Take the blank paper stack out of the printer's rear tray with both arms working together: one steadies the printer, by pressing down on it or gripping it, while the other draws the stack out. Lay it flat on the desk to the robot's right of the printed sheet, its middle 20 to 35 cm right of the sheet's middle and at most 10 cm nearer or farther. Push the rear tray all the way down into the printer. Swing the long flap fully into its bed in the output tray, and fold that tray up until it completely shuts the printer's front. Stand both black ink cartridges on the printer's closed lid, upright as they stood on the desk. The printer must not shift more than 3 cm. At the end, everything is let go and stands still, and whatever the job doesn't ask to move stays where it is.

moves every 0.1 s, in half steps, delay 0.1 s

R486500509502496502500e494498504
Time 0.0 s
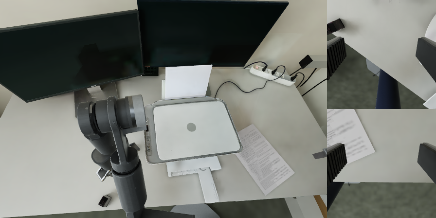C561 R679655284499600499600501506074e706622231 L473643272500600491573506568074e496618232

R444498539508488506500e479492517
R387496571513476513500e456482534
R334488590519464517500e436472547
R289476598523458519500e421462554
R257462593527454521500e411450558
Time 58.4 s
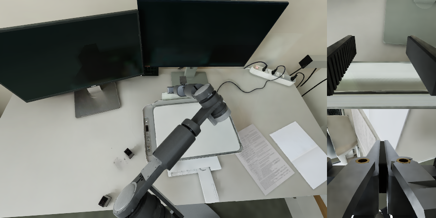C561 R714678255418539542526591466000e746621153 L527650365493579561599499512056e488599246

L496514496
L498514496
L500512494
L500512494e488494503
L500510496e488492505
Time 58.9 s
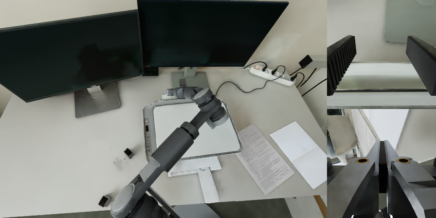C561 R714678255418539542526591466000e746621153 L527653364493579562599499512056e487600246

L496506500
L498506498
L498506498
L500506498
L500506498
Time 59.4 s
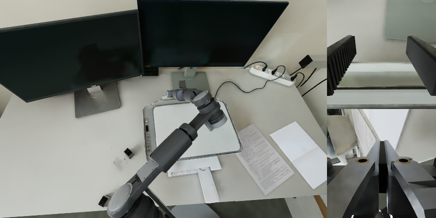C561 R714678255418539542526591466000e746621153 L527655363493578562599500512056e485600246

L500506498
L500506498
L500506498
L498506498
L498506498
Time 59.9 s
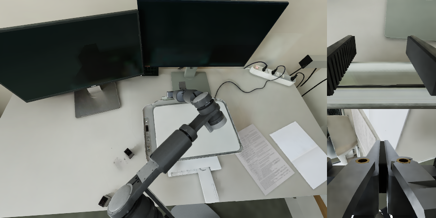C561 R714678255418539542526591466000e746621153 L527656363493578562599500512056e485601246

L500506498
L500506498
L500506498
L500506498
L500506498
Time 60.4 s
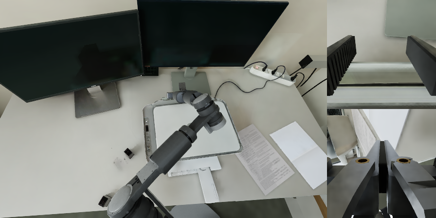C561 R714678255418539542526591466000e746621153 L527657362493578562599500512056e485602245

L498504498
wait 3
L500502500
L500504498
hold
hold
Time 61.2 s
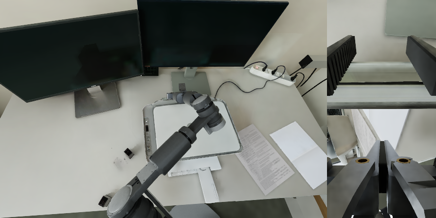C561 R714678255418539542526591466000e746621153 L527658362493578562599500512056e485602245

hold
hold
hold
L500504500
L500504500
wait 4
L500502498
L500504498
hold
hold
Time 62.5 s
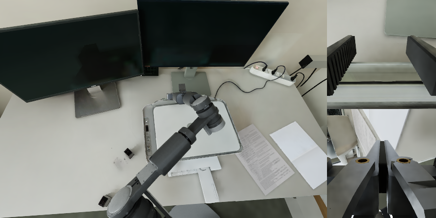C561 R714678255418539542526591466000e746621153 L527658362493578562599499512056e485603245

hold
hold
hold
L500504498
L500504498
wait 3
L500490502
L500480508
L500474510
L499470512
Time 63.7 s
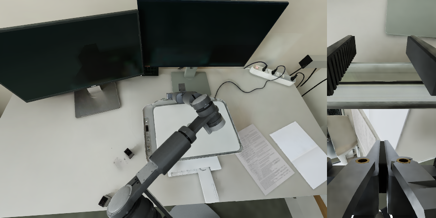C561 R714678255418539542526591466000e746621153 L527657362493579561599500512056e485602245

L500478510
L500478510
L500474510
L499468512
L499468512
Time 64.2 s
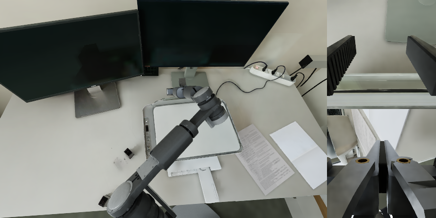C561 R714678255418539542526591466000e746621153 L526651365493579561599500512056e486597247

L500476510
L500490504
L500496502
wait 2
R480502507500498500500e496506504
R427506525496490500500e485518517
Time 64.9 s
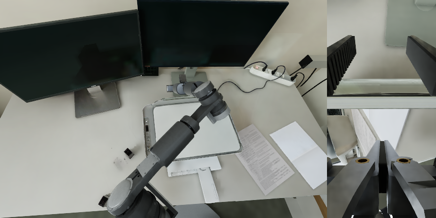C561 R713679255418539542526591466000e745622154 L526648366492579561599500512056e486595248

R362502544494482498500e474532539
R313486561498478496500e461542554
R291462570504476494500e455544568
R291438570512478491500e454540578
R309420563518482491500e456532576
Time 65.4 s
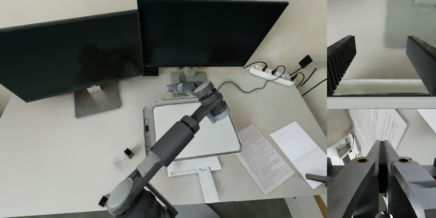C561 R672677268415545526536587468000e738630165 L526648366493579561599500512056e486595248

R348420547518486495500e465522566
R409444528514492497500e478512543
R465474512506496498500e491504518
R492494502
hold
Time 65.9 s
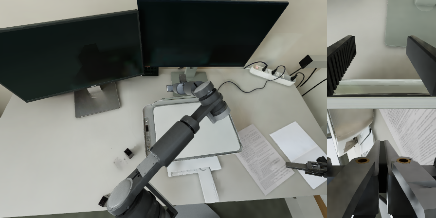C561 R645664277415546524542588480000e731635177 L526648366493579561599500512056e486595248

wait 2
R486508499e492504502
R450532494496498500500e476514507
R401554481494494498500e451526518
R353564471494488496500e433534527
R322558460498482494500e418534536
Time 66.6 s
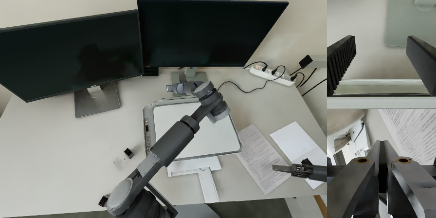C561 R630673274415549520546586478000e724638179 L526648366493579561599500512056e486595248

R306542449504478494500e412530540
R306524443508478494500e414524540
R326508442510478496500e422518538
R364496452512480499500e438510533
R415492470508488498500e463504522
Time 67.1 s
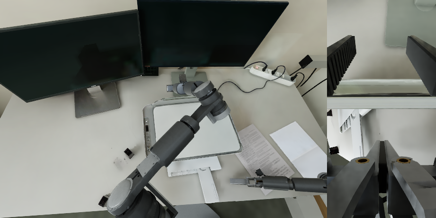C561 R585683260416554507554584493000e704644188 L526648366493579561599500512056e486595248

R466494488e486502509
R492496498
hold
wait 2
R490502500
R480504497
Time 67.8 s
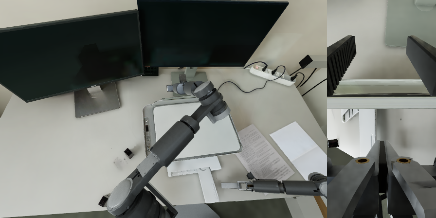C561 R577682258416555505555584496000e699645191 L526648366493579561599500512056e486595248

R476504497
R474504495500502500500
R474500493500506500500
R474498491500508502500
R475500487500510502500
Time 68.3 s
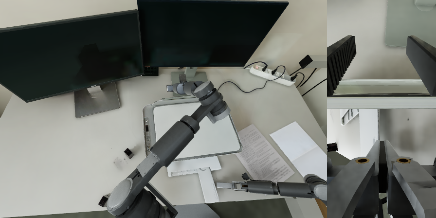C561 R571684257417555508555583495000e696646189 L526648366493579561599500512056e486595248

R477500485500510500500e495504478
R477498481500508500500e497504482
R481500481500508500500
R481498481500508502500
R479498479500506500500
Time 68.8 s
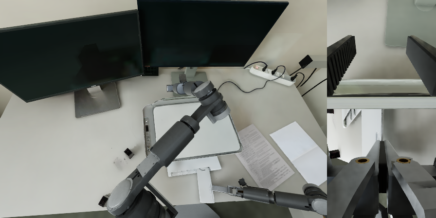C561 R566684254418555516554584490000e693648183 L526648366493579561599500512056e486595248

R479500479500506500500
R479498481500506502500
R481500481498508500500e491502482
R479500485500508500500e489502481
R476500489500508500500
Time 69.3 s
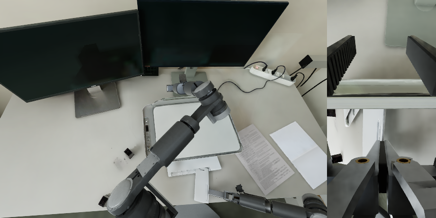C561 R561683251420555523553584486000e689649177 L526648366493579561599500512056e486595248

R474500493498510500500
R472498497500510502500
R472498499500510502500
R472500499500512500500
R472498501500512500500
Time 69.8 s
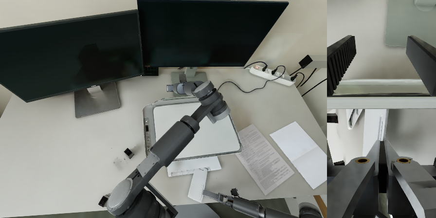C561 R554683250422555531551584481000e680650170 L526648366493579561599500512056e486595248

R472498501498510502500e469500483
R474500503498510502500e469498485
R474500505500510500500
R474500505500512502500
R474498505500512502500
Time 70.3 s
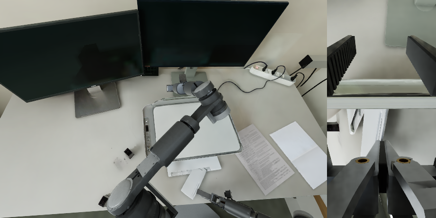C561 R548684251426555538549584476000e670649163 L526648366493579561599500512056e486595248

R474500505498510500500
R474500509498510500500e464494488
R475500511500510502500e468494491
R476500509500510502500
R478502509500512500500
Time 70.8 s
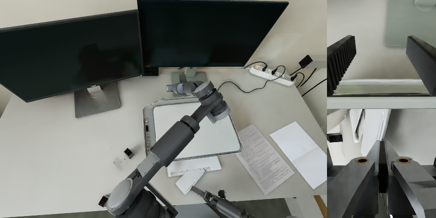C561 R542685255430555546546584471000e660648158 L526648366493579561599500512056e486595248

R477500511500512500500e466492494
R477500513498510502500e474494503
R479498515500508500500
R481500515500510500500
R486500507500506502500e488498507
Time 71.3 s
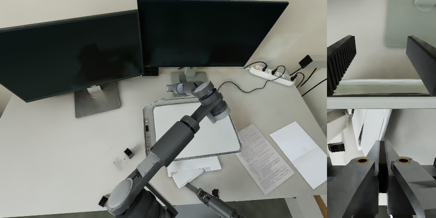C561 R537685258435555553543584466000e650645155 L526648366493579561599500512056e486595248

R488500507498506502500e495500514
R489502514500506498500
R487500511500506500500
R490498510500506502500
R490500508500506500500e495500514
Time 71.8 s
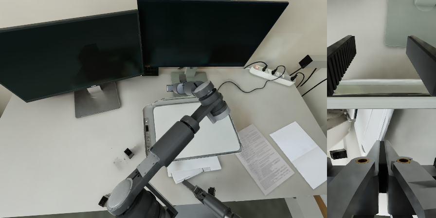C561 R534686261438555557541584463000e645643156 L526648366493579561599500512056e486595248

R492500510500506500500e499502520
R491498512502504500500
R494502508
R494500508500504500500e499502516
R496500508e503504518
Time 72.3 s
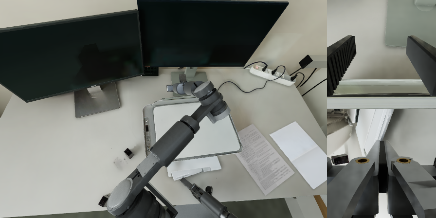C561 R532686264441555560538584461000e643643157 L526648366493579561599500512056e486595248

R494498506502502498500
R496500506
R494500504e507504520
R496498504500502500500e513508527
R498496504
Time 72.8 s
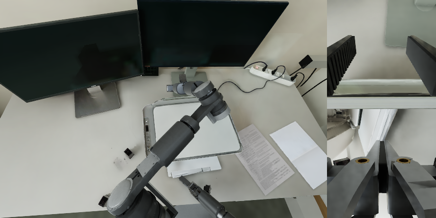C561 R531686265443555561537584459000e643643161 L526648366493579561599500512056e486595248

R498498504
R500502504
R500500504e515506525
R498500504e517508531
R498498508502500500500
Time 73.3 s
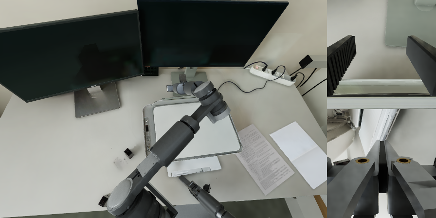C561 R530686266443555562537584460000e645644165 L526648366493579561599500512056e486595248

R500500506
R500500504
R500500504e511504527
R498500506e515504533
R500498508
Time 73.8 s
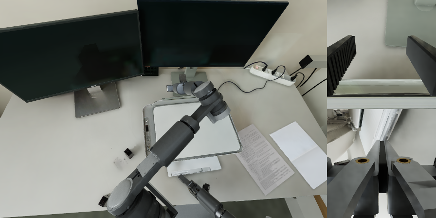C561 R530686267443555562536584459000e646644168 L526648366493579561599500512056e486595248

R500500504
hold
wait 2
R502496492500502500514
R503490482500502500513
R501490484500500500524
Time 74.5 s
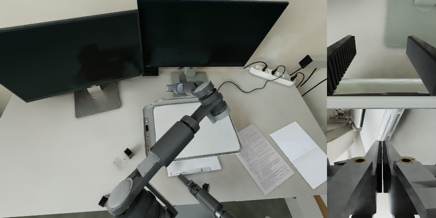C561 R530685267444555562537584460005e647645170 L526648366493579561599500512056e486595248

R500494490500500500515e513504515
R500496500500500500520e515504527
R498496510502498498514
R498498510500500500519
R498498510500500500514
